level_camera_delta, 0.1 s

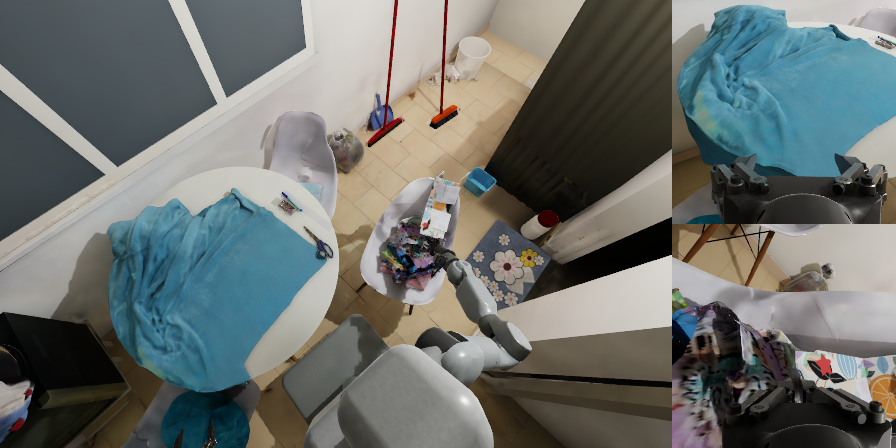R 444 1419 564, -18 64 75, 27 -70 66, 9. L -435 1153 -177, -20 58 79, 96 -4 28, 89. Camera 1335, 0 91 41, 100 0 0

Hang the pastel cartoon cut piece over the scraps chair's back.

R501505502499500500491
